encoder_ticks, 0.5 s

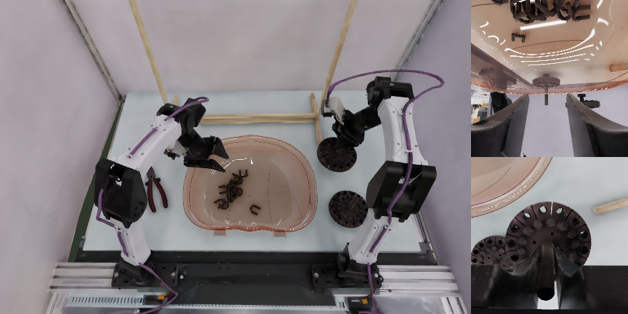R joints -9 108 108 -87 -33 -81, 359 -297 206, 13 54 -83, 96 -28 -3, 15. L joints -23 108 95 -72 24 -101, 311 70 173, -8 -40 -91, 98 -21 1, 43. Camera -160 -7 976, 52 3 -85, 1 -100 -4
1941,3278,3277,1057,1669,1123,15,1787,3282,3127,1229,2318,901,43

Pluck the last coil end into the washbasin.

1895,3318,3181,1231,1723,1203,0,1787,3282,3128,1229,2318,901,43
